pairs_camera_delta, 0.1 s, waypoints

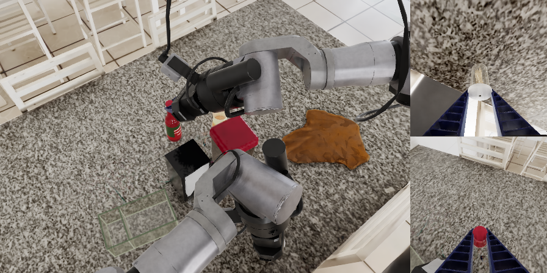R -85 -76 762, -68 6 73, 46 -75 49, 21. L 156 231 694, 24 57 78, 20 -82 54, 37. Camera 770, 0 -55 -84

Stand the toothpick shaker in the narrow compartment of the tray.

R: position x=-7 y=-7 z=+5 rotation rx=+0.1 ry=-0.3 rz=-0.5 grip=-14 | L: position x=+0 y=-2 z=-1 rotation rx=+0.0 ry=+0.0 rz=-0.1 grip=-14
